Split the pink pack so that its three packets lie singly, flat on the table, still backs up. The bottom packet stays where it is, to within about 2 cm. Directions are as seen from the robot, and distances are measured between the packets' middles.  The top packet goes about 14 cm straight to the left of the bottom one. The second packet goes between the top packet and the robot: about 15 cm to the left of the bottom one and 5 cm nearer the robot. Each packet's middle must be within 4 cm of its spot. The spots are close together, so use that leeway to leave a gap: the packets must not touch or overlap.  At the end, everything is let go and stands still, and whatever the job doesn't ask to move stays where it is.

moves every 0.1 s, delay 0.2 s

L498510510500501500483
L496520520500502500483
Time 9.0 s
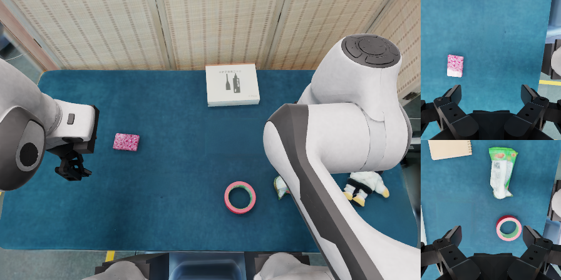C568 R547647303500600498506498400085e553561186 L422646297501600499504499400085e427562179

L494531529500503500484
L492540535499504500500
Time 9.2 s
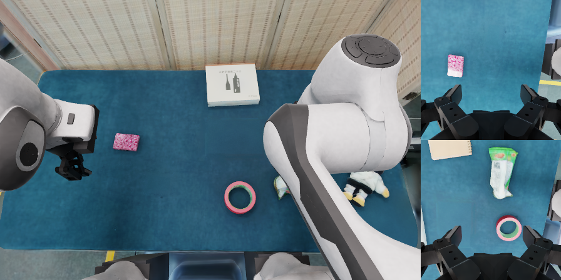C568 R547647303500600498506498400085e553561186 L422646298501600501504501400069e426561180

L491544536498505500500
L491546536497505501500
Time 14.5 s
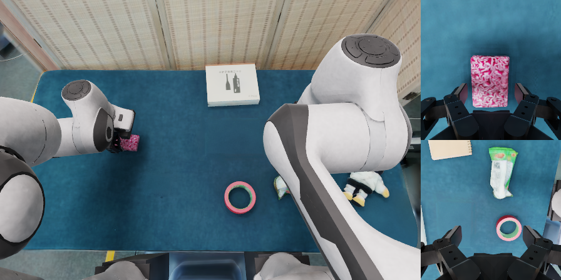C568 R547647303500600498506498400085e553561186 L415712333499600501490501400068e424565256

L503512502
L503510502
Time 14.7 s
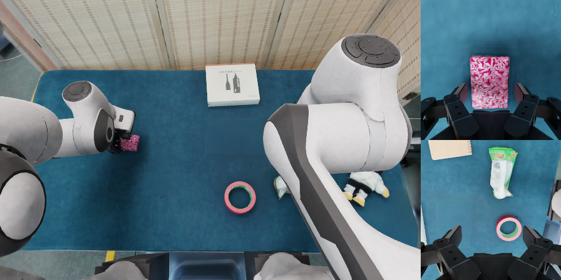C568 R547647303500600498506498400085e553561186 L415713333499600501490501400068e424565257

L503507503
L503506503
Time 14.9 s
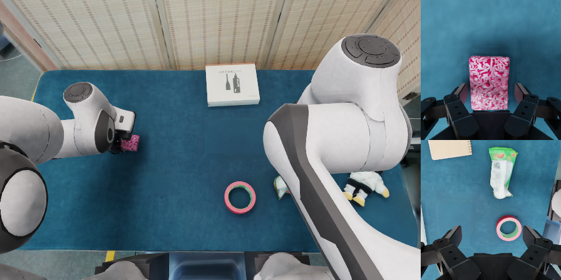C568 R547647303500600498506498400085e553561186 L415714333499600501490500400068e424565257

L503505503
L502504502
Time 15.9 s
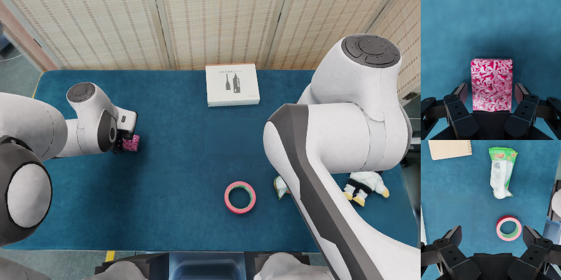C568 R547647303500600498506498400085e553561186 L416716334499600500490500400068e423567259

hold
hold
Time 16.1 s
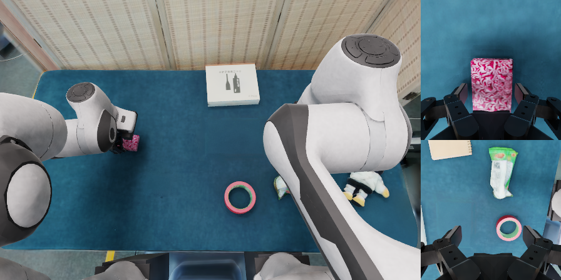C568 R547647303500600498506498400085e553561186 L416716334499600500490500400068e423567259

hold
L500499499500501500460
L500499499500501500460
L500499499500500500460
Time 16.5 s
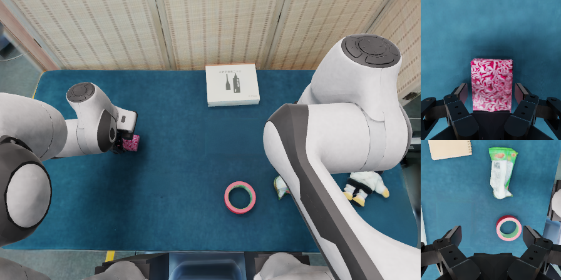C568 R547647303500600498506498400085e553561186 L416716334499600500490500400067e423567259

L500500498500500500460
L500500498500500500460
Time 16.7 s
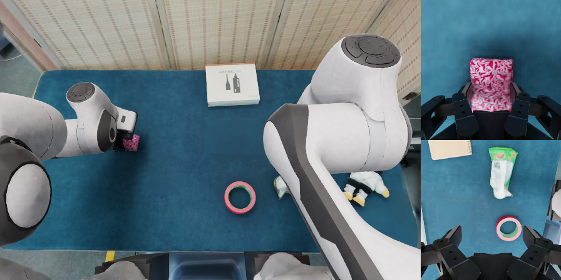C568 R547647303500600498506498400085e553561186 L416715334499600500490500401053e423567259

L500500498500500500460
L500496498
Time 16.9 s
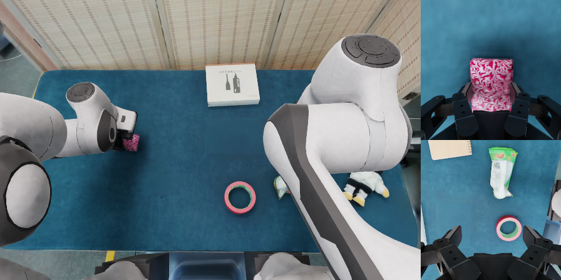C568 R547647303500600498506498400085e553561186 L416715334499600500490500401053e423567259

L500492498
L494481499
L487470499
L473467499
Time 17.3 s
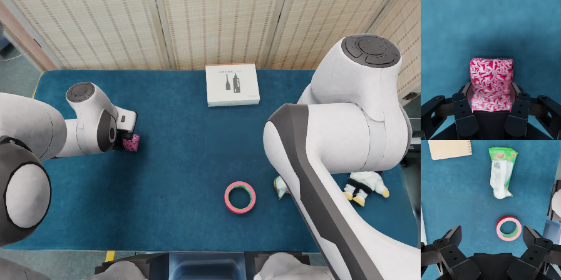C568 R547647303500600498506498400085e553561186 L416715334499600501490501401053e423566259

L462468498
L457473498
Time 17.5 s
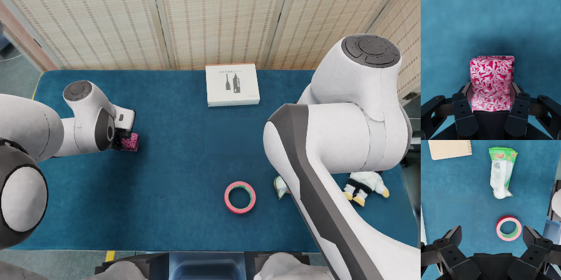C568 R547647303500600498506498400085e553561186 L413711335500600502490501401053e422565256

L454484499
L454492501
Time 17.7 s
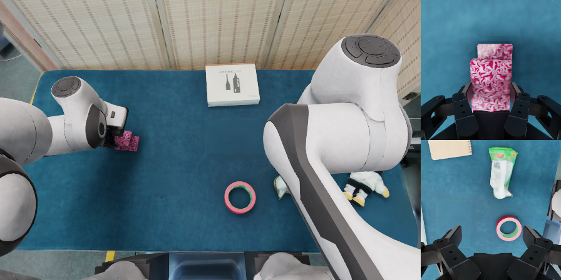C568 R547647303500600498506498400085e553561186 L407707335499600502490502401053e421563254

L457498502
L459506503
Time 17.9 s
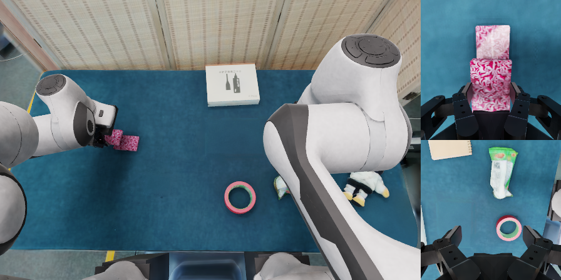C568 R547647303500600498506498400085e553561186 L398705335499600502490502401053e419563252

L463514504
L468519505
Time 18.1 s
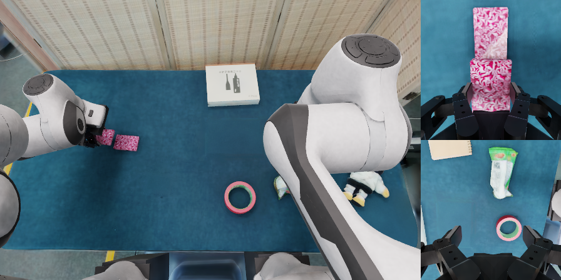C568 R547647303500600498506498400085e553561186 L393705334499600503490503401053e417563253

L473520506
L480520507
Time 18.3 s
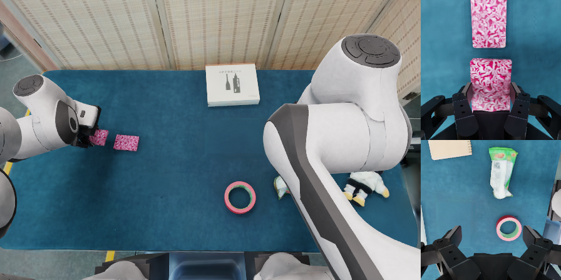C568 R547647303500600498506498400085e553561186 L388707334499600502490502401053e415564254

L486519507
L490517507
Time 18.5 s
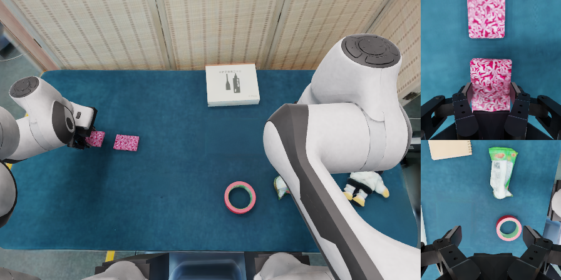C568 R547647303500600498506498400085e553561186 L385709334500600501490501401053e414566257

L493515507
L494513507
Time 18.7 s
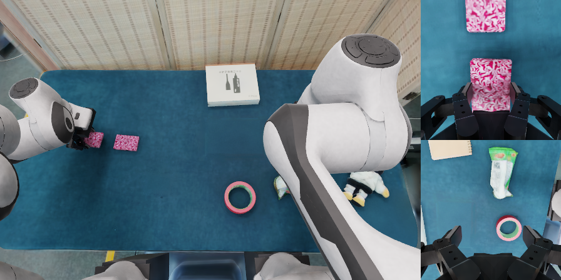C568 R547647303500600498506498400085e553561186 L383712334500600500490500401053e413568259

L494512507
L494511506
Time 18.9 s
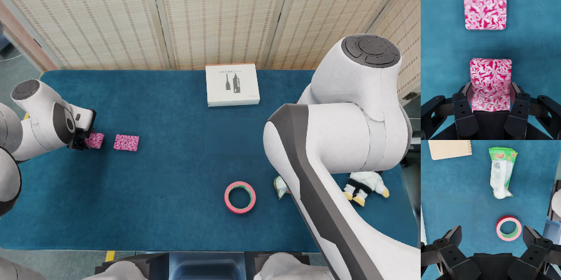C568 R547647303500600498506498400085e553561186 L383714334500600500490500401053e413568260

L495512506
L495509506
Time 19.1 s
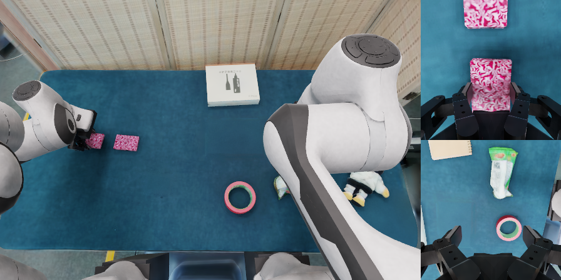C568 R547647303500600498506498400085e553561186 L383715335500600500490500401053e412569261

L496507506
L497504506
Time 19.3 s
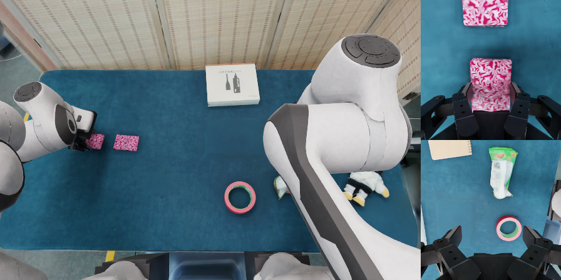C568 R547647303500600498506498400085e553561186 L382716334500600500490500401053e412570262

L497503506
L497502506
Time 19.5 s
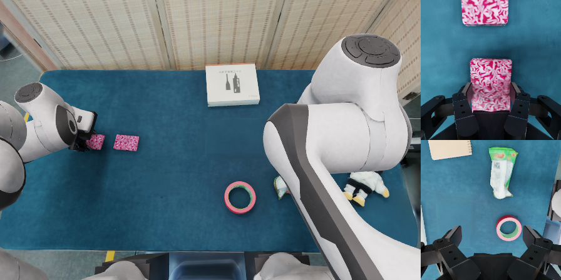C568 R547647303500600498506498400085e553561186 L382717334500600500490500401053e412570262

L497502506
L498502505
L498503503
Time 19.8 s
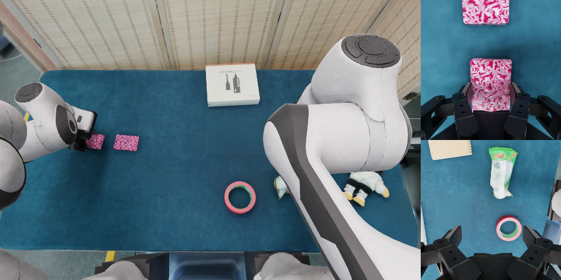C568 R547647303500600498506498400085e553561186 L382717335500600500490500401053e412570263

L499502502
hold
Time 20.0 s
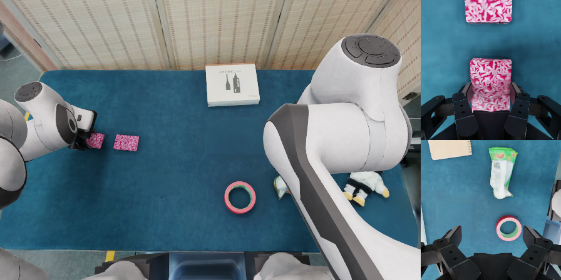C568 R547647303500600498506498400085e553561186 L382717336500600501490501401053e412571263

hold
hold
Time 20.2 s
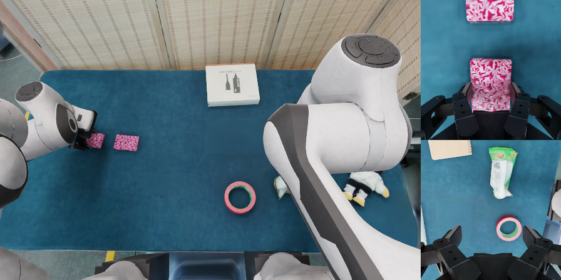C568 R547647303500600498506498400085e553561186 L382718336500600500490500401053e412571264

hold
hold
